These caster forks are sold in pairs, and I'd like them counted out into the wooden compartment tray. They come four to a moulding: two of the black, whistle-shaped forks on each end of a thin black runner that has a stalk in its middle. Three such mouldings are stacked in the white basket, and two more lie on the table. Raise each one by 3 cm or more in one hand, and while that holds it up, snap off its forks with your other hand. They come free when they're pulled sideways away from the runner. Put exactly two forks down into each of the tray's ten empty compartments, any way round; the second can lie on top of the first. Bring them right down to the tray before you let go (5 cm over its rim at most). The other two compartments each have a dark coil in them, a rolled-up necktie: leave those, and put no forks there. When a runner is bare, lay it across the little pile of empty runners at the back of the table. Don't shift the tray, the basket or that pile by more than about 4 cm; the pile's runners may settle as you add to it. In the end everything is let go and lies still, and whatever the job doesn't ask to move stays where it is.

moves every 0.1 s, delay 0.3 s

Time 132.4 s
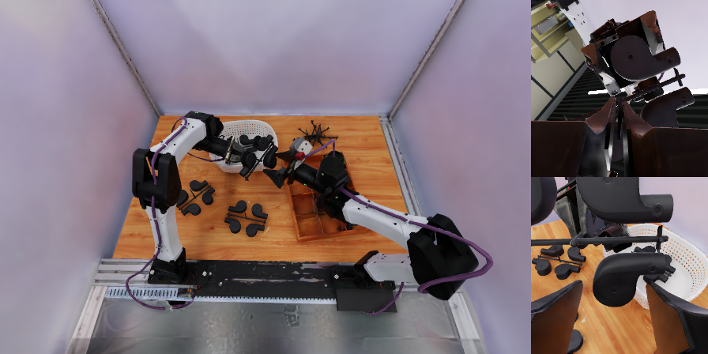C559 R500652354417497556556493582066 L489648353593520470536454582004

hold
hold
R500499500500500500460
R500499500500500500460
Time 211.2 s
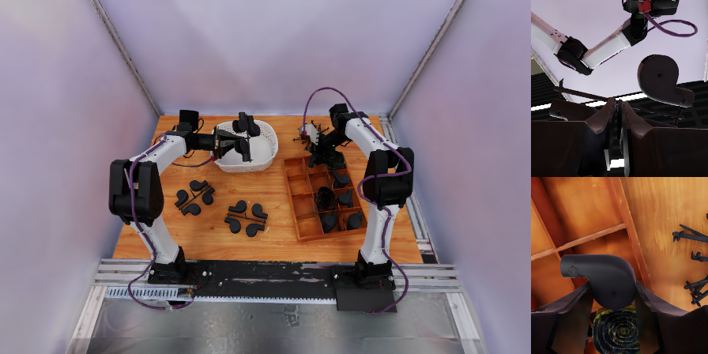C559 R548695386448584512519497598040 L479649372599515501503472596004

R501500498
R499496499
R499495500
R498496500
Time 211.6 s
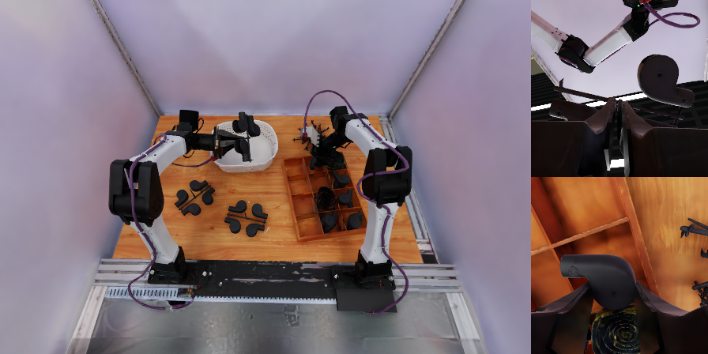C559 R549699385448585509519501598040 L479649372599515501503472596004

R499497500
R499497501
R499497501
R499498501
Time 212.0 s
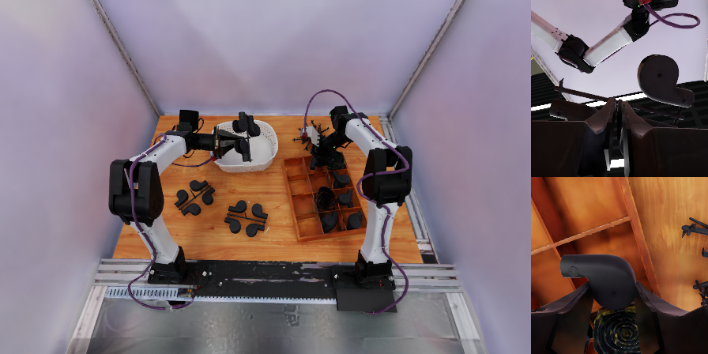C559 R549698385449585509519501598040 L479649372599515501503472596004

hold
hold
hold
R498511501
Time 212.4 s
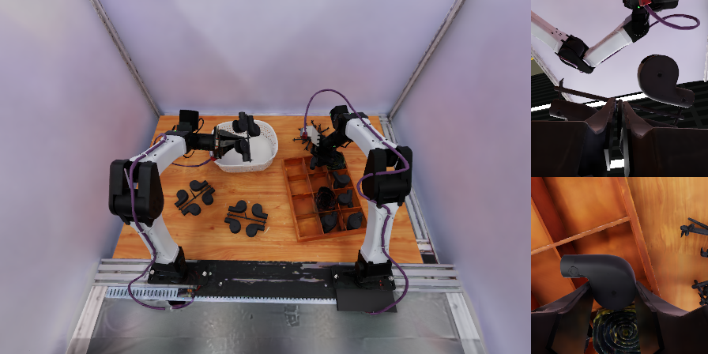C559 R549698385448585509519501598040 L479649372599516501503472596004

R498524503
R498523503500500500514
R499522501499500500510
R499517500499500500510
R499513499
R499513498
R499513497
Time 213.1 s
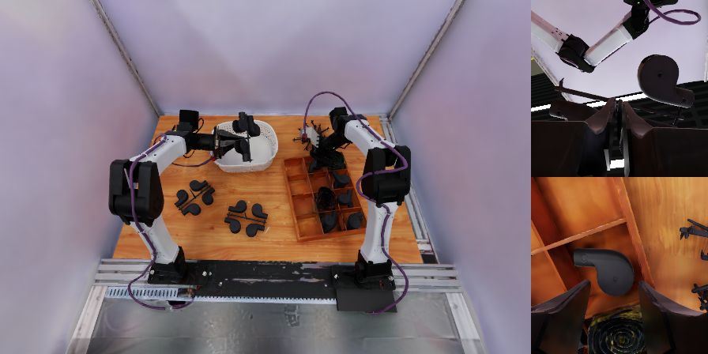C559 R549700386448585510519500598050 L479649372599516501503472596004

R498496497
R497478498499500501500
R497472499
R490460499502499506500
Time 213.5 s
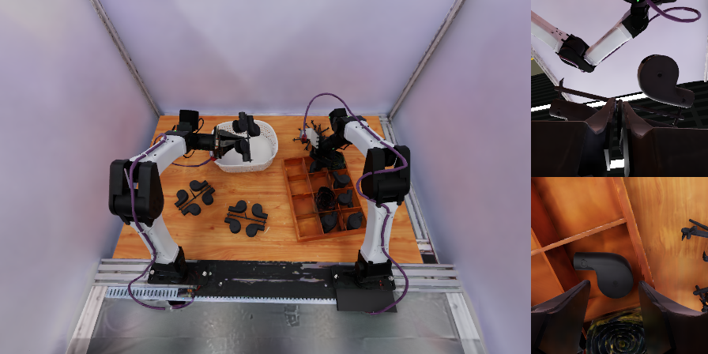C559 R549702386448585510519500598050 L479649372599516501503472596004

R482454496503497510500 L500500500498501501497
R477449493504496513500
R470440495508495517517 L500501500496501501497
R466434496511494521517 L500505498493501501497
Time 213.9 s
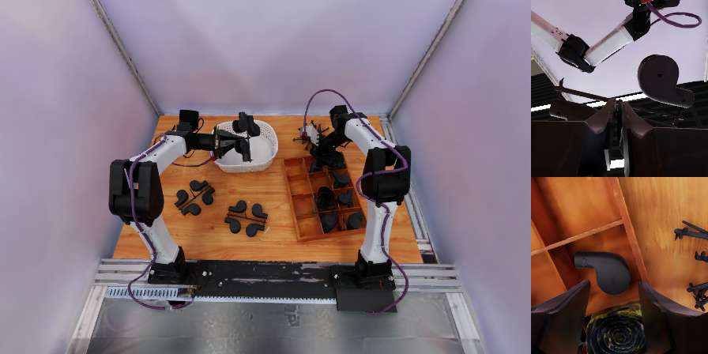C559 R549698387447584510518500598050 L479649372599516501503471596004

R469439496511494519513 L500507498492501501497
R464441495511493521500 L500505499492502501497
R460445495512492523500 L500503498492502501497
R466455495510493519500 L500502498493502501497
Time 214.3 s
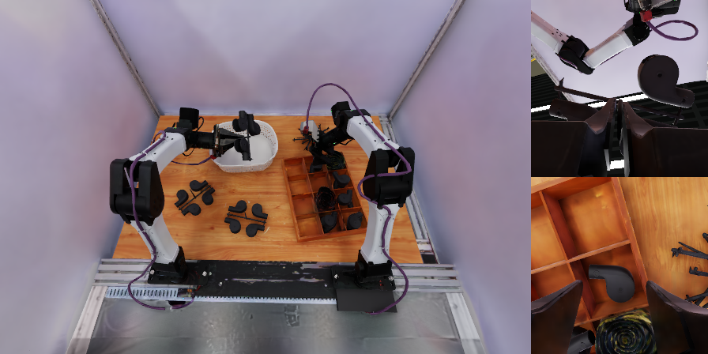C559 R543690386436576510516500599066 L479648373599516500504471596004

R464453494511493521500 L499502496492502501497
R462449494512493523500 L499502496492502501497
R468455494510494519500 L499502496493502500497
R465450495511493521500 L499503496492502500497
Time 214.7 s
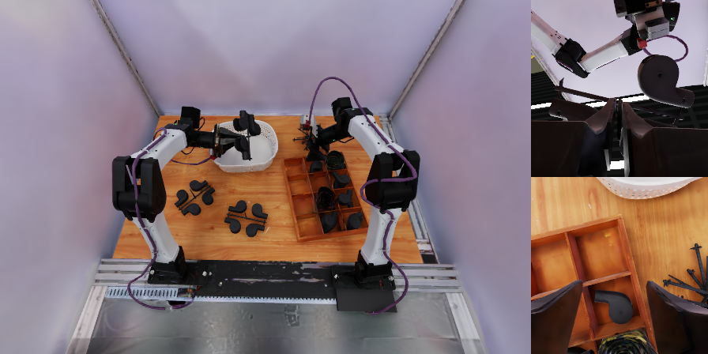C559 R535681385424564511511495599067 L479648373598517498506475597004

R462447496512493523500 L499503496491502500497
R469454494510494519500 L499501497492502500497
R465451493511494521500 L499501496492502500497
R462446495512493523500 L499500495492502500497
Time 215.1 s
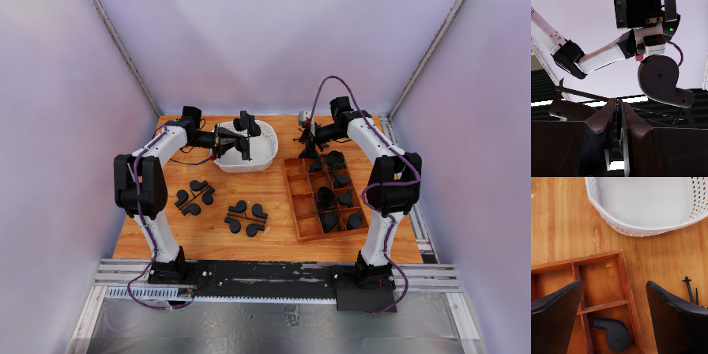C559 R527675385414550511507490599067 L479648373598518496508478597004

R468452495511494520500 L499500496493501499497
R465450496511493520500 L499501496493501499497
R466450496512494519500 L500501496493501499497
R466451495511494518500 L500501497493501499497
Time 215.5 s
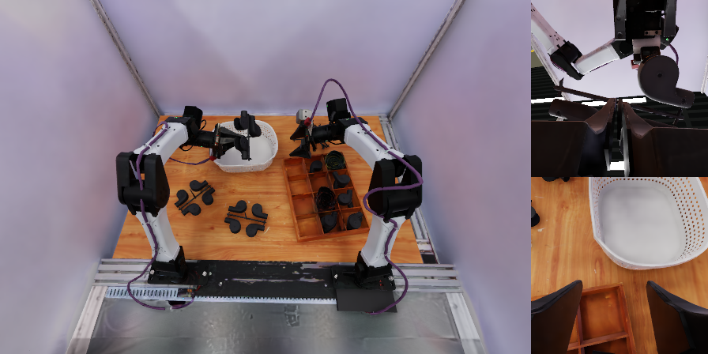C559 R518669384407534510505485599067 L479648373598519494509481598004

R472454495510495515500 L500500498495501499497
R476457497510496512500 L500497499497501499497
R481463497509497509500 L500495500
R482470496507498507500 L500495500
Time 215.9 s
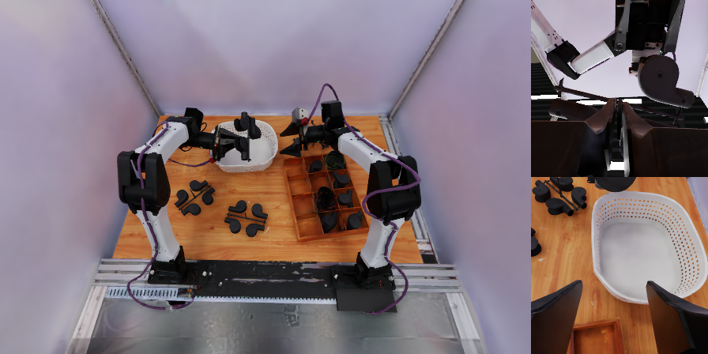C559 R508664384402519507504481598067 L479650372598520493510487599004

R483475496505498506500 L500497500
R485480496504499505500 L500499500499501499497
R487483497503499504500
R488487498502500504500
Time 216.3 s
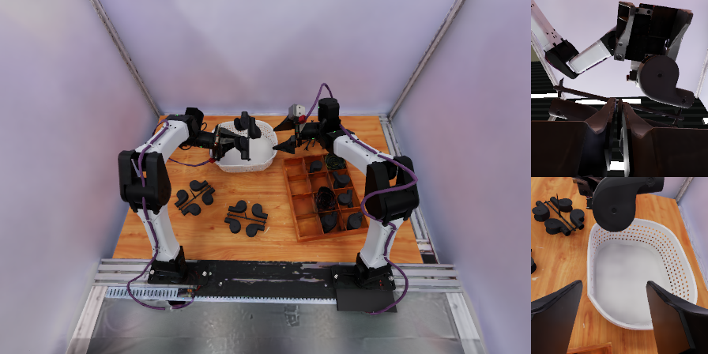C559 R503658384401511506503475597067 L479649372598520492511488599004

R488489498502500503500
R489491499501500503500
R492494500 L500499499499500500497
R495496501 L500499499498501500497
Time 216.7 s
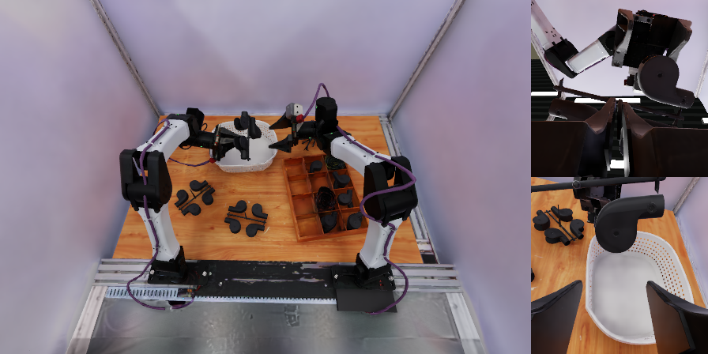C559 R499655383400508504502473596067 L479649372598519491511489599004

R496498501
R497499501 L500499500497501500497
R497500501 L500501499497500501497
R497500501 L500502500
